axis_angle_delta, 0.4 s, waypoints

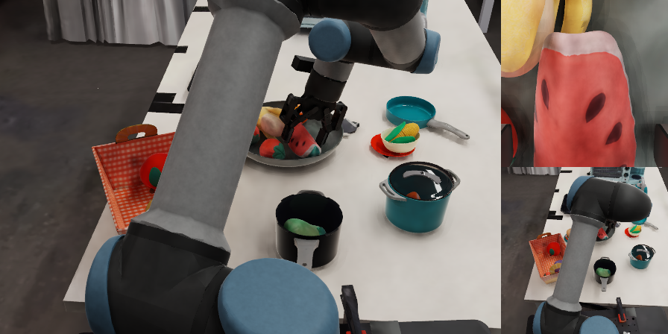R 703 60 34, -18 28 -94, 52 -78 -34, 76. Camera -405 -55 737, 80 17 -57, 20 -98 0

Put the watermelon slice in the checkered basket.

position: 0.0 0.0 -0.1; rotation: 0.26 0.91 -0.31 0.1; gripper: 3.6
